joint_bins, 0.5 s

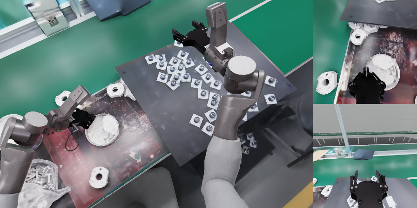R joints 15 15 22 -105 -5 43 44, 576 -334 266, 93 27 -26, 28 -96 -2, 70. L joints -16 22 30 -102 18 57 -57, 431 55 21, 28 -50 -82, -87 -50 0, 3. Camera 126 -125 785, 37 -10 -93, -23 -97 1

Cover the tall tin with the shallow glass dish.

128 128 128 128 128 128 128 255 108 165 114 112 114 132 88 0
